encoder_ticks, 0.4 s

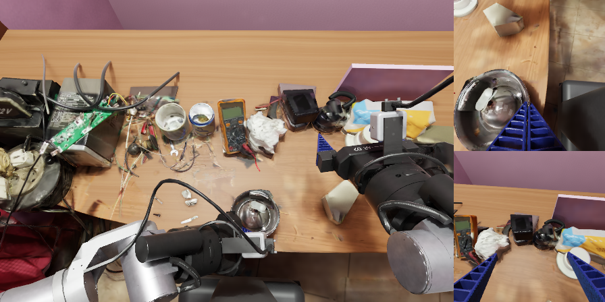R joints 23 -12 8 -135 -12 48 -93, 346 -211 191, 81 14 -56, 16 -99 -1, 103. L joints -4 36 -60 -111 24 35 118, 144 -41 52, 15 -69 -71, -99 -11 -11, 4. Camera 133 4 703, 32 4 -95, 3 -100 -3
2314,1906,2138,510,1909,2592,987,103,2005,2454,1361,787,2322,2445,3396,4

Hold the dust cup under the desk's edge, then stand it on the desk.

2314,1906,2138,510,1909,2592,987,103,1985,2521,1331,768,2376,2405,3428,0
